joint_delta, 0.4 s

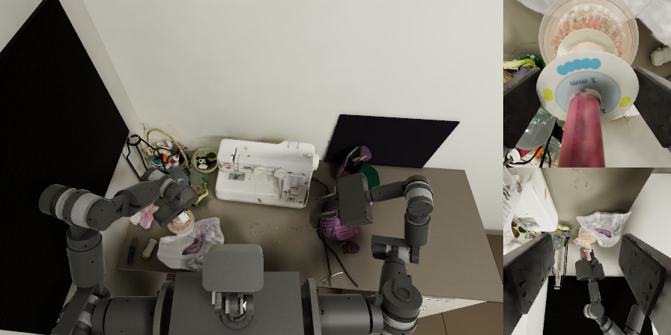R joints 153 -65 78 102 95 -110 -20, 337 -266 292, 6 77 -64, -100 9 0, 48. L joints -62 100 76 -107 18 -38 -77, 384 248 142, 18 17 -97, -70 71 -1, 64. Camera -88 -33 1230, 53 0 -85, -1 -100 0

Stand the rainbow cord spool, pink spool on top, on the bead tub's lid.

R500500500500500500500499 L518497494510520498484484
